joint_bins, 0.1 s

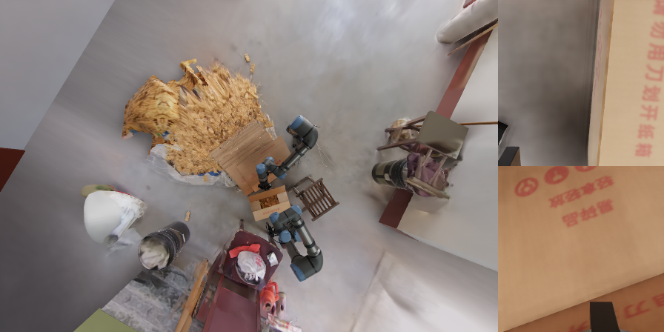R joints -36 -106 -101 -36 127 151, 364 71 277, -27 66 -70, -96 -12 26, 0. L joints 34 -92 87 -265 90 96, 260 321 376, 0 0 -100, 45 -89 0, 88. Camera 536 -86 1701, 0 -4 -100, -100 -8 0

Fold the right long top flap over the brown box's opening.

129 128 130 127 127 129 2 128 128 128 128 128 128 255
